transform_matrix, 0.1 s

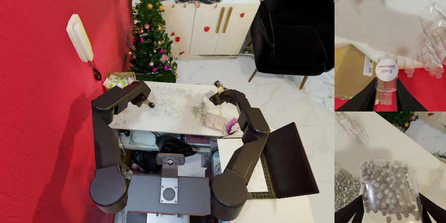R 650 -280 87, 47 39 -79, 64 -77 1, 72. L 571 231 112, 18 46 -87, -95 32 -3, 26. Camera -93 6 1211, 48 1 -88, 4 -100 1
right matrix: 0.605 0.640 0.475 0.650 0.509 -0.769 0.388 -0.280 0.613 0.007 -0.790 0.087; gripper: 0.072
left matrix: -0.265 -0.948 0.178 0.571 -0.828 0.318 0.461 0.231 -0.494 -0.025 -0.869 0.112; gripper: 0.026

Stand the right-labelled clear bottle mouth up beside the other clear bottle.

right matrix: 0.604 0.640 0.474 0.650 0.510 -0.768 0.388 -0.280 0.613 0.007 -0.790 0.087; gripper: 0.068
left matrix: -0.264 -0.950 0.166 0.574 -0.826 0.312 0.469 0.244 -0.498 -0.013 -0.867 0.096; gripper: 0.022
